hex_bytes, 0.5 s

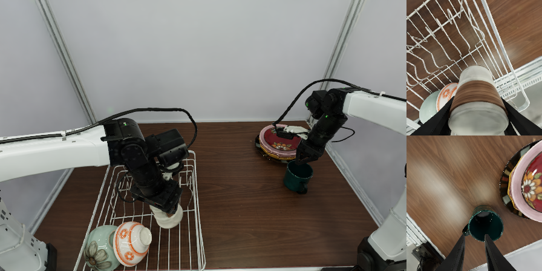R 319 507 492, -24 97 5, 55 9 83, 31. L -110 489 312, 13 99 8, 89 -8 -45, 64. Camera 657, -1 63 77, 100 1 0

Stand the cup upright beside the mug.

8AD54A73F9A3A7B8FBA6D9DE96475F607996895C1E
